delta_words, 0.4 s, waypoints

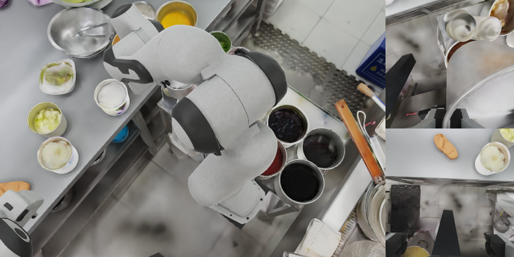R -441 949 20, 1 100 1, 59 -1 81, 78. L -87 1054 473, 36 86 -36, 80 -9 59, 3. Camera 1306, 0 96 29, 100 0 0

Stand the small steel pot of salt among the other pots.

L left 152 up 10 near 66 ccw 31 close 3
